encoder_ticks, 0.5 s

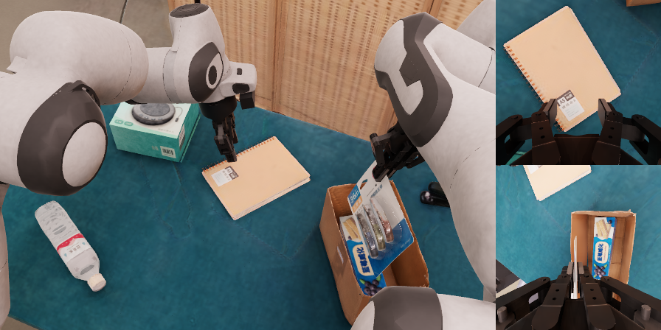R joints -2 13 10 -102 15 106 -76, 567 -108 293, -19 26 -95, 54 -78 -32, 4. L joints 6 29 -6 -106 -15 131 31, 632 211 120, -4 -24 -97, -91 -40 14, 50. Camera -1 -119 1001, 55 25 -80, 42 -91 0
2030,2192,2165,882,2215,3252,1182,4,2116,2374,1979,847,1882,3533,2400,50

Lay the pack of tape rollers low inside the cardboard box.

2029,2192,2165,882,2215,3252,1180,0,2074,2559,2026,1093,1897,3405,2181,50
